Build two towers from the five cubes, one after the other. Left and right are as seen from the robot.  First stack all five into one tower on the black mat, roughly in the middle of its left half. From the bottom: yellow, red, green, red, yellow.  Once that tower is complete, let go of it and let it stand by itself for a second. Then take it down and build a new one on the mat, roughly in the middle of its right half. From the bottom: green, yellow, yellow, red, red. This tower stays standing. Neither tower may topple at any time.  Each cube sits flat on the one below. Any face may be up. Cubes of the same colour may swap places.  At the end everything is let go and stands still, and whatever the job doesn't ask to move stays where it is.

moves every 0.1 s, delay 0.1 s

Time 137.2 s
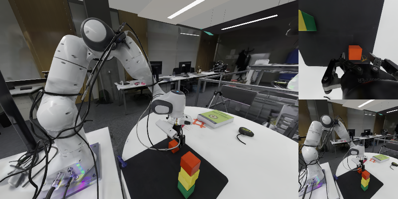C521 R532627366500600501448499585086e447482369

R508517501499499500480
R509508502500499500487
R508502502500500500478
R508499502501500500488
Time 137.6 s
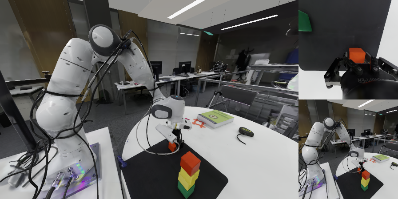C521 R532633366499600499447500585066e450486371

R506498502501500500473
R506497502500500500482
R504498502500500500460
R502498502500500501460
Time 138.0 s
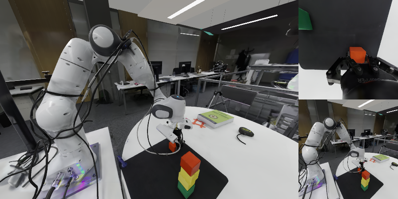C521 R533633366500600500447500585051e450486371

R501486501500500501460
R500473501500500501460
R499451499
R496432497
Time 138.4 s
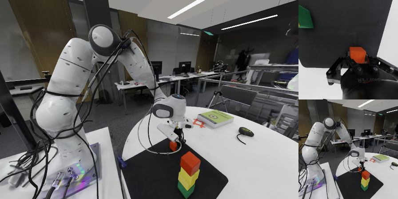C521 R535630366501600500447501585051e449485370

R493418492
R489412486
R485415475501502503490
R482420467501502503490
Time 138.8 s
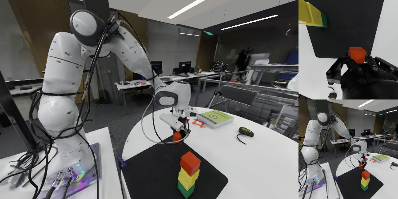C521 R539610363502600500446502584051e441477364

R480428458500502503490
R479435452500502503490
R480443446500502503490
R481449442500502503490
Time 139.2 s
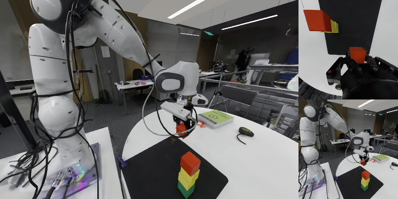C521 R538588350503600500446501584051e431468352

R483458444500501503490
R485465449499500503490
R487470453499499503490
R489479466498499503490
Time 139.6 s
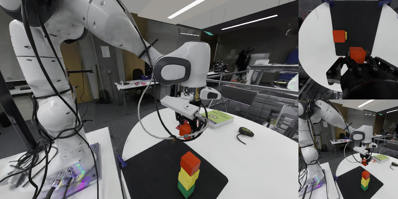C521 R537576334503600501448500585051e424465342

R490485465498499504490
R490490463498499504490
R491493460498499504490
R491494461498499504490
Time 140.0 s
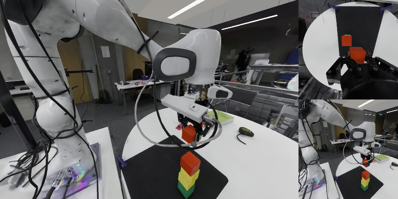C521 R536572324503600502447500585051e423465339

R492495473498500504490
R493503482498500504490
R494509489498500504490
R495513491498500504490
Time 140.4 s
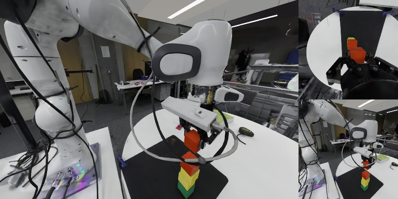C521 R535572316503600502447500585051e423465338

R495514491498500503490
R496514491
R497513492
R498512492
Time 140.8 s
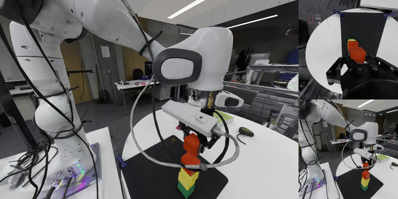C521 R534575315500600500446500584051e425465340

R498512492
R497511493
R497509494
R497506496
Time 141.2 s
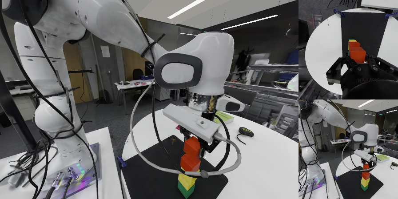C521 R534577314500600500446500584051e427466341

R497504496
R497503497
R497503497
R497503498
